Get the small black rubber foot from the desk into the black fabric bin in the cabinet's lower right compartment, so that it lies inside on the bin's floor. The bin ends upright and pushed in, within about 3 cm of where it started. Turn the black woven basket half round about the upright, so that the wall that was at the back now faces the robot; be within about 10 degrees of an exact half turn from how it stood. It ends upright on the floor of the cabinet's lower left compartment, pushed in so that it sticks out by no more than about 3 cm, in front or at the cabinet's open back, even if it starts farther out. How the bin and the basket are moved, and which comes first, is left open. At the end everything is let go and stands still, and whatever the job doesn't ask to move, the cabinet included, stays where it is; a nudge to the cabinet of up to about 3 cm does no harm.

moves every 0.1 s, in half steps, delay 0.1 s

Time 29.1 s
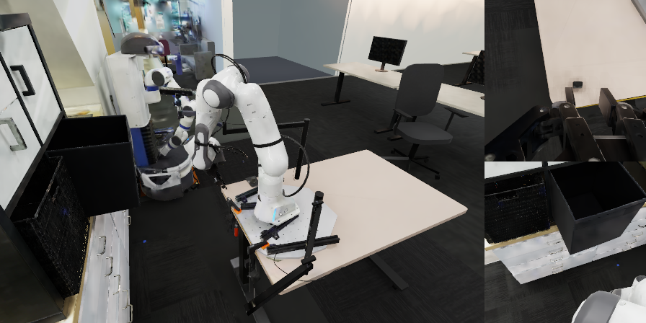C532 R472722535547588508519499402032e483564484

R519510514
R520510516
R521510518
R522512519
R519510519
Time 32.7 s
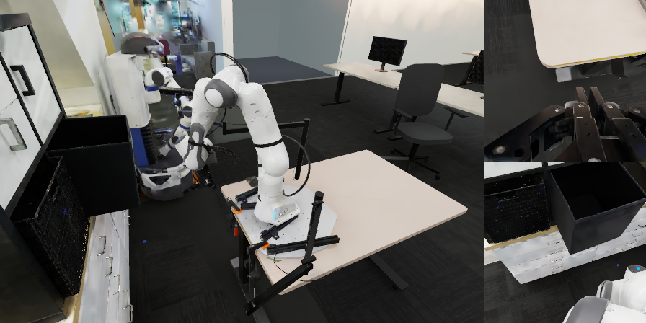C532 R458718527542590508519500402010e486562480

R414374394497518518490
R420360396497516521490
R428342413497514521490
R435330427498512523490
R441322440498510523490
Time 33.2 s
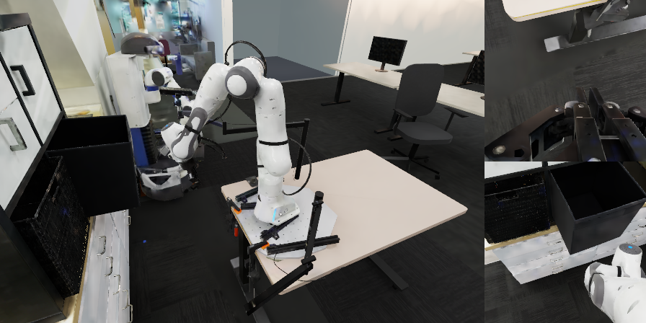C532 R440697509530595504512500401010e503554478

R445318450499508522490
R446318456501506521490
R447320460503504519490
R445322461503504519490
R443324463505506518490
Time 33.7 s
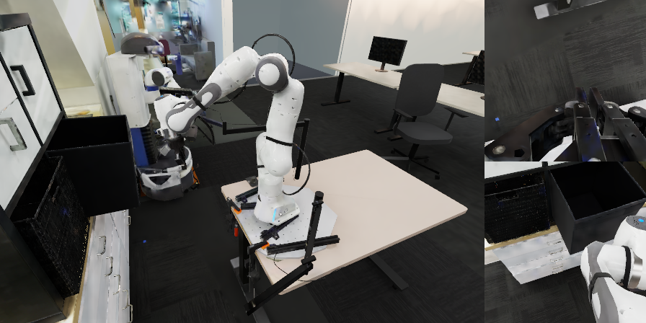C532 R427664499513599499508498400010e526549480

R439326463505504518490
R436328462503504517490
R426334466502500515490
R418338467500496512490
R407344469500492507490
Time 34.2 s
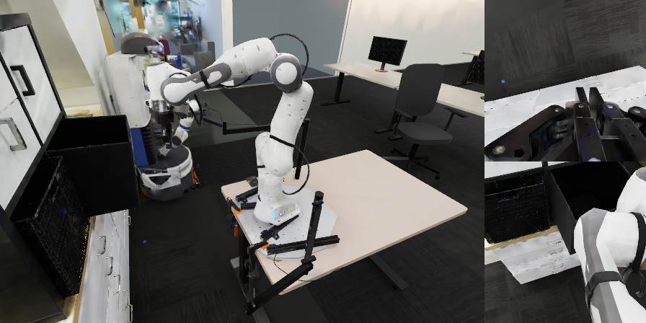C532 R415632492497600499509500400010e535550481

R397348472499488506490
R382366470499484503490
R369384472499480503490
R349414467498478501490
R337436466497476499490
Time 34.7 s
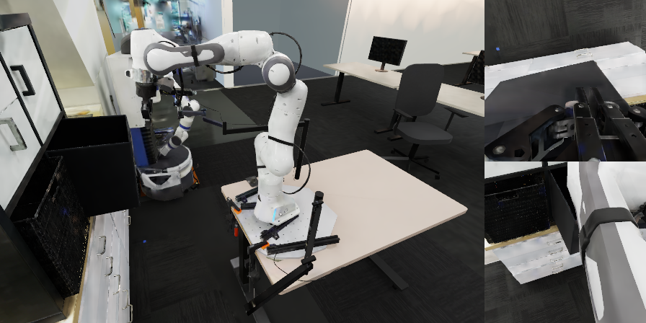C532 R399604485487599496517498402010e526550479

R318466463495474496490
R306488462495472496490
R304514463494470494490
R308534465494472494490
R338560472495476492490
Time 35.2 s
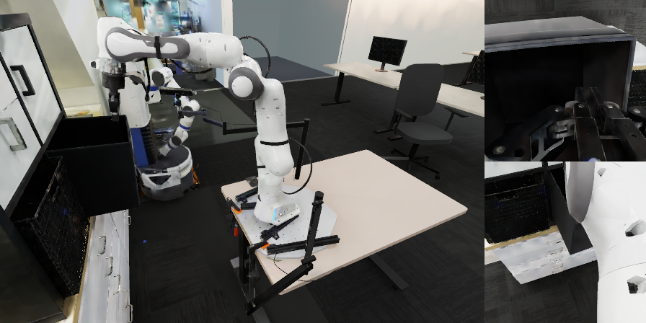C532 R371597476486598485533490406010e498556473

R363574478497480492490
R402592479496484490490
R432614479496488486490
R453634482493492485490
R465646482492494484490
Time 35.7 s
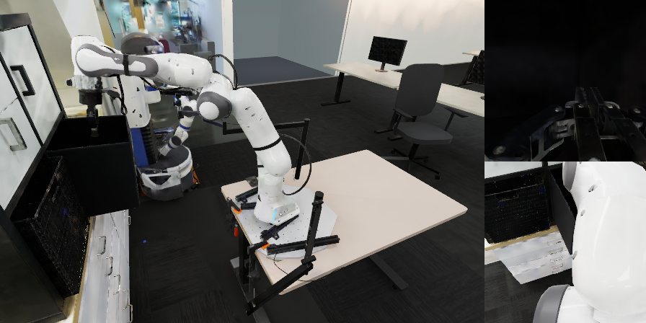C532 R352613471493597479541483410010e473572472

R470650483490496485490
R469654481490496485490
R470658483489496486490
R473660484490498488490
R473660487489498490490
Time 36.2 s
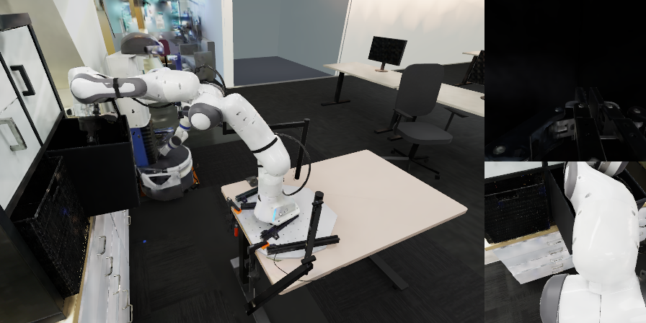C532 R348639467504596472541473413010e465581472

R475658487487498491490
R479656489487498491490
R482652490487498491490
R483634492490498495490
R484614494492500495490
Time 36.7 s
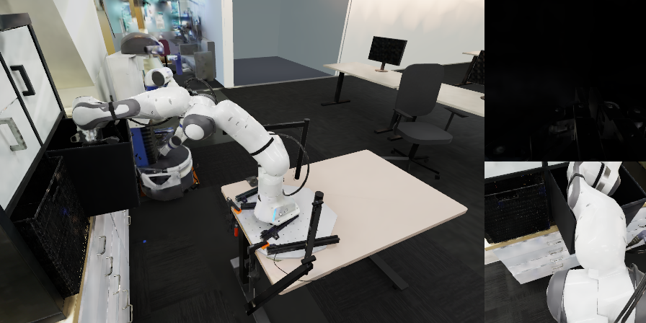C532 R346665464510593465539464415010e458591473

R485590495
R486570497
R486558497
R489554498
R490544499
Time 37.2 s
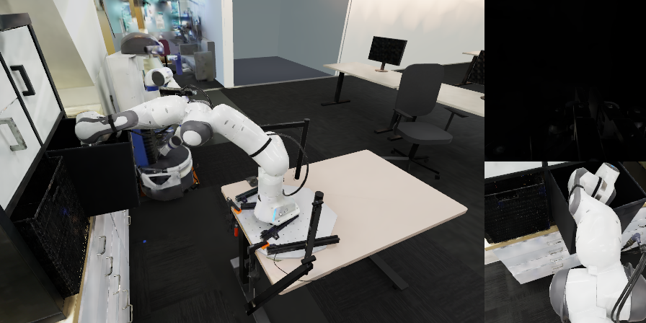C532 R345678463512592463538461416010e455597474

R493534500
R493526500
R493522500
R493522500
R493522500
R496520500
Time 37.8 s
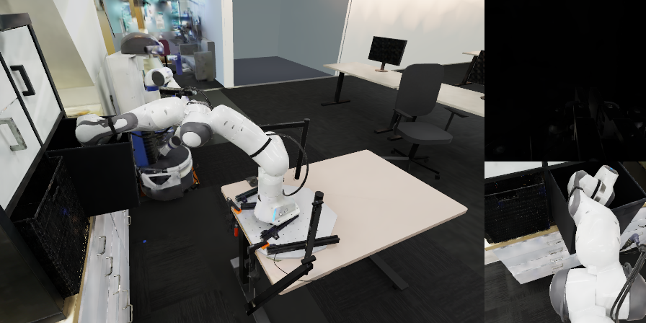C532 R344681463512592463538461416010e454599474

R496514500
R496508500
R496500500
R496496500
R497496499
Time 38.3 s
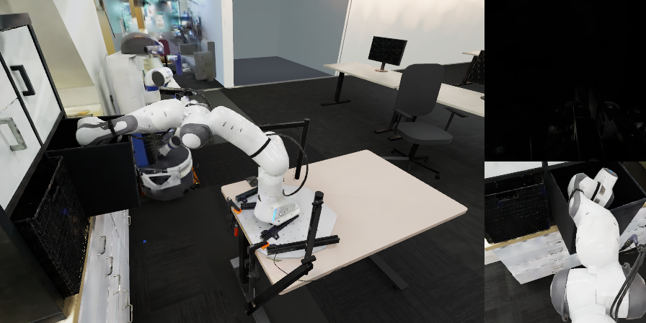C532 R344684463511592463539461416010e454600474

hold
hold
R504500500
R504500500
R504500500
R504500500
R504500500
R504500500
R504498500
R504498500
R504498500
R504498500
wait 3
R501498502500500500518
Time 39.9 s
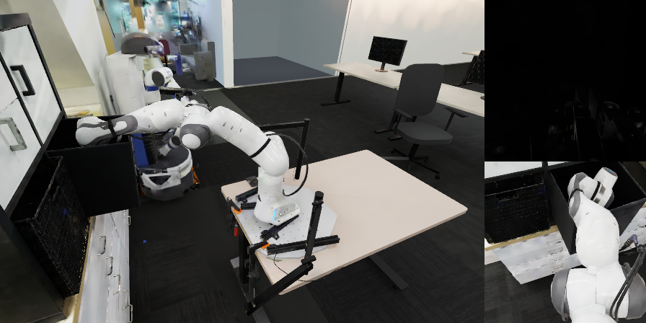C532 R344684463511592463539461416010e453600474

R501498502500500500518
R501498502500500500518
R500498500500500500510
hold
hold
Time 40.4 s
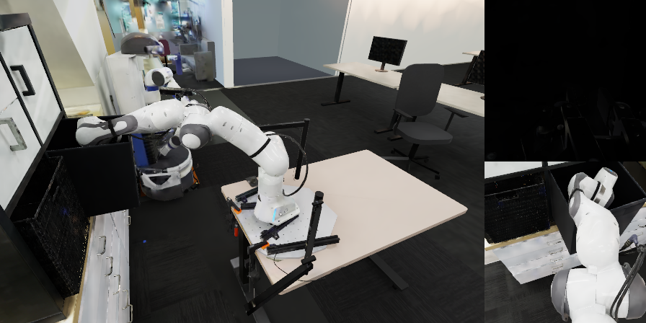C532 R344684463512592463539461416028e454600474

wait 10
R500484500
R501466502
R502434503501500502500
R503410508504500502500
R507382512508502505490
R512366519513502506490
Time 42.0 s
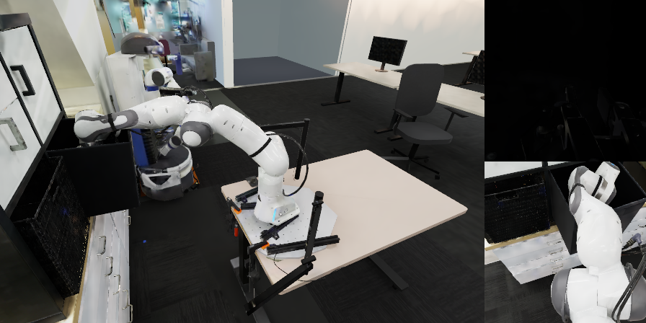C532 R344674463511592462540461417027e455597474

R516358525519502507485
R520356528519502507493
R523360528520504509491
R523362528521504511500
R523366528520504513495
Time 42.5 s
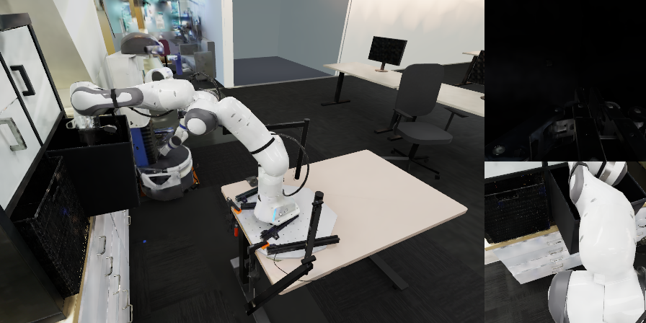C532 R345646465504594467542468415009e461586474

R524366530520504513500
R525368532519504514500
R526368533519504514500
R527370535519506514495
R527372535517506515495
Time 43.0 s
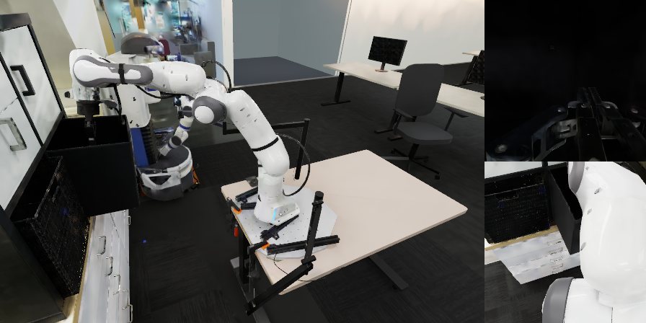C532 R348618469494596474543479412006e470575474

R535396544515506519495
R545420552514506522500
R566462567509506525500
R566494560505504523500
R596520574501502528500
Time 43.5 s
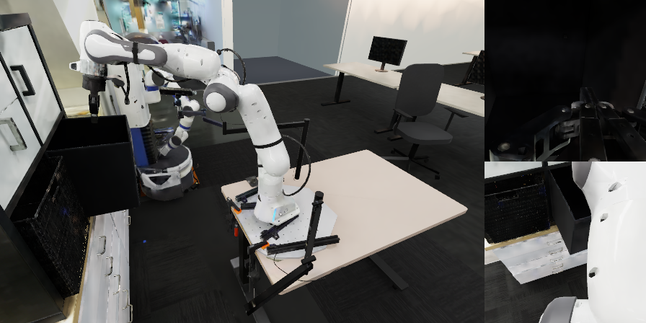C532 R354597477480596479541489410000e483564474

R623536590501502535500
R647544606500502540500
R658564597497502540500
R661600578495500534500
R625652544491498527500
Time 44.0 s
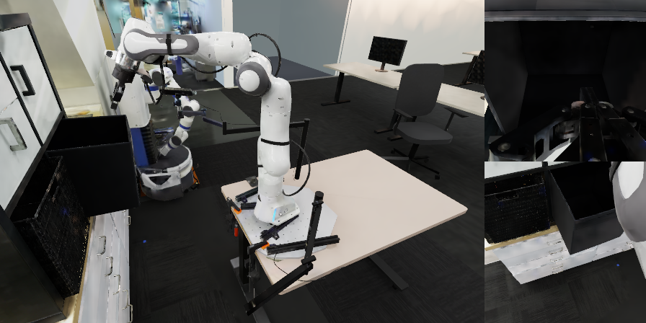C532 R368591496455587481538499408000e511551477

R582672517489496528500
R537656503492498529500
R511634498494498528500
R500600496496498524500
R497572499497498518500
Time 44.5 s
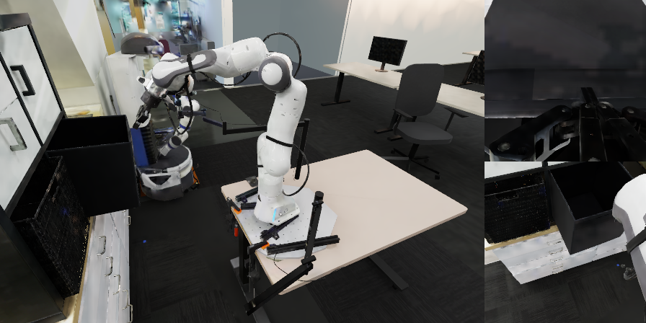C532 R380617500444579474539498408000e528549480

R496542505501500513500
R496522509504500510500
R495512510505500508500
R495508510504500507500
R496510512506500506500
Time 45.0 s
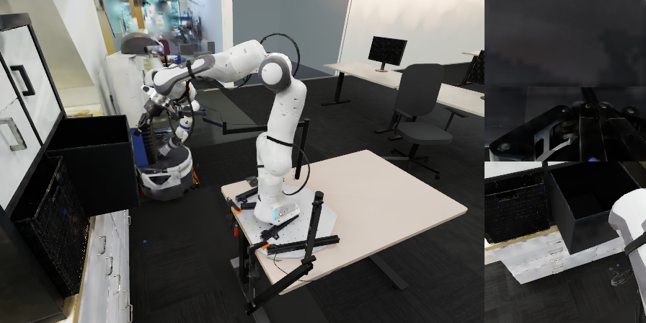C532 R380623499440575472539497408000e528549481

R498510511506500506500
R499510510
R500508504
R501504502
hold
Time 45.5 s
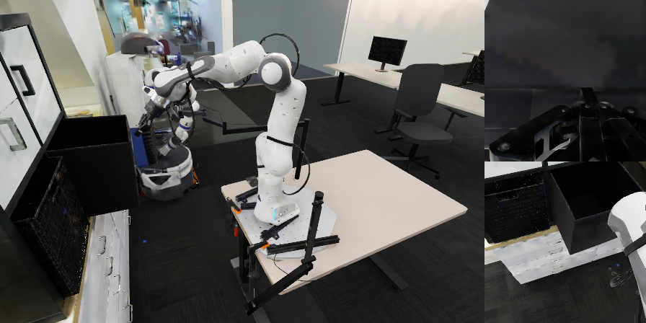C532 R379624500439575474539500408000e528549481

hold
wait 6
R484500494
R469504489
R448502481
R431498480
